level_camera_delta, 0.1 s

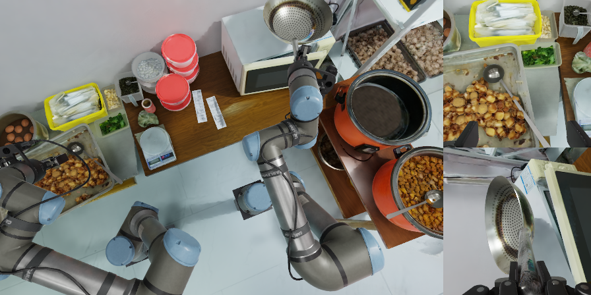R 262 686 510, 19 52 83, -10 85 -51, 22. L -604 817 178, -16 88 46, 94 -1 34, 88. Camera 1242, 0 96 27, 100 0 0

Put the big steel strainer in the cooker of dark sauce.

R618495475503535499479
